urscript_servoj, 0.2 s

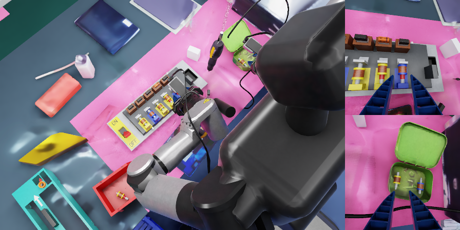R joints -43 -82 100 -134 3 69 5, 246 -358 88, 50 -22 -84, 6 -95 29, 27. L joints -46 22 -81 -104 -4 77 -11, 357 -50 88, 66 -22 -72, -5 -97 24, 32. Camera 62 298 1150, 23 -24 -94, -73 -69 0
servoj([-0.7559, -1.4379, 1.7435, -2.3469, 0.0583, 1.2091, 0.0917]) # right
rq_move(188) # right
servoj([-0.7983, 0.3913, -1.4138, -1.8145, -0.0736, 1.3469, -0.1870]) # left
rq_move(175) # left

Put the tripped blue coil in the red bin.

servoj([-0.7221, -1.4954, 1.7194, -2.2334, 0.0413, 1.1072, 0.1877]) # right
rq_move(187) # right
servoj([-0.7983, 0.3914, -1.4150, -1.8146, -0.0738, 1.3468, -0.1875]) # left
rq_move(179) # left
